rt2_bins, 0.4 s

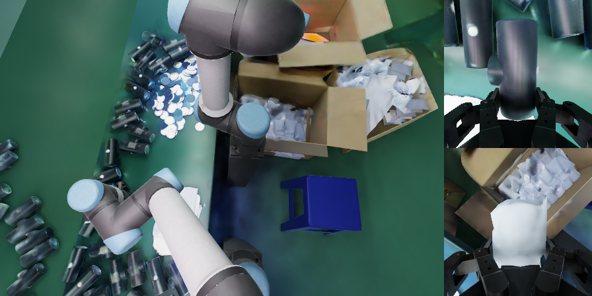R 0 -671 108, 0 0 -100, -64 76 0, 61. L 409 47 96, 0 0 -100, 26 -97 0, 44. Camera 84 91 928, 2 -31 -95, -100 -7 0

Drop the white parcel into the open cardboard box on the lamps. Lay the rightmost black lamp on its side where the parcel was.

0 129 128 128 126 128 129 192 128 128 128 128 128 128 241
